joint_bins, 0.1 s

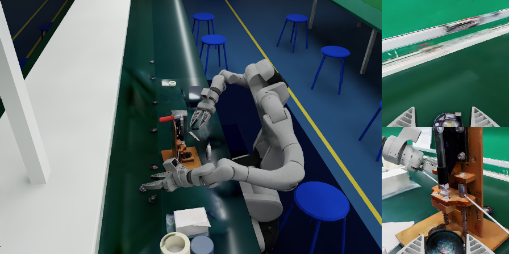R joints -113 -43 38 -163 64 -46 22, 329 -24 133, 50 80 -33, 83 -55 -10, 39. L joints 92 67 -28 -114 -58 38 -27, 580 317 73, 74 -47 -48, -55 -84 -2, 55. Camera 513 1510 1184, -8 -82 -56, -99 10 0

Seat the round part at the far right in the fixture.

150 114 109 131 143 122 108 73 128 128 128 128 128 128 128 119
